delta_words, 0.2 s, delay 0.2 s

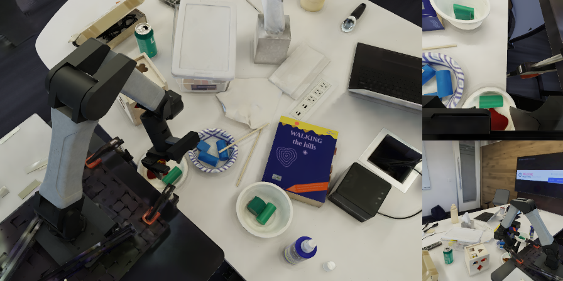R -123 878 351, 31 81 -50, -64 -22 -74, 74. Camera 932, 0 89 45, 100 0 0

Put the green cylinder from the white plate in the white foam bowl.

R right 8 up 5 near 3 tipright 2 close 1
